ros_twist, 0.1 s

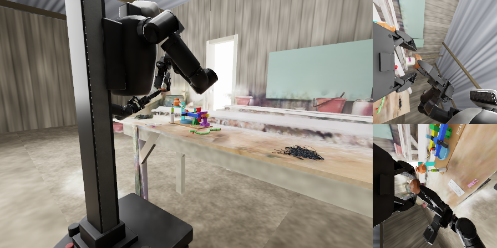R 358 141 257, 52 61 -59, -60 76 26, 54. L 359 143 253, 46 -73 50, -80 -59 -12, 73. Camera -577 -840 258, 76 62 -18, 63 -77 0

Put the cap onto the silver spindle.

right_twist: {linear: {x: 0.000, y: 0.000, z: 0.000}, angular: {x: 0.00, y: 0.00, z: 0.00}}
right_gripper: {position: 0.039}
left_twist: {linear: {x: -0.037, y: 0.058, z: -0.041}, angular: {x: 0.00, y: -0.02, z: -0.02}}
left_gripper: {position: 0.073}
